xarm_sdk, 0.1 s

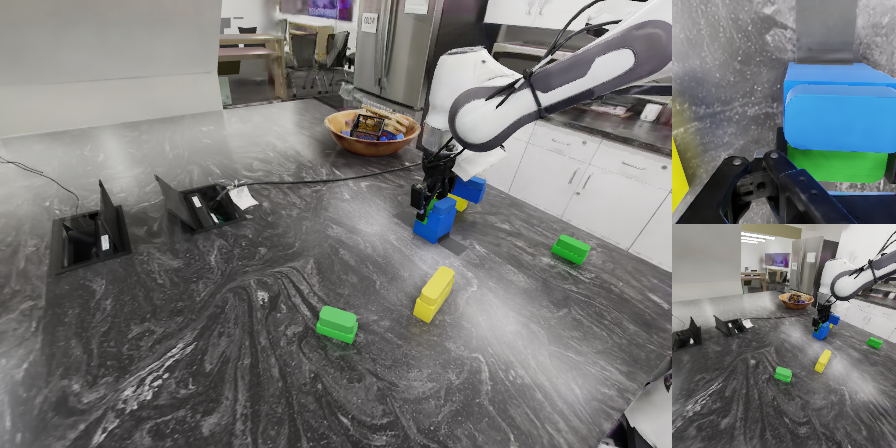R 538 -94 53, -3 -6 -100, 29 96 -6, 63. Camera 382 576 464, 43 -69 -57, -83 -55 4
arm.set_servo_cartesian([538.2, -94.4, 53.3, -176.4, -0.4, 163.3])
arm.set_gripper_position(606)

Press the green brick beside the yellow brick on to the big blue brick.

arm.set_gripper_position(850)
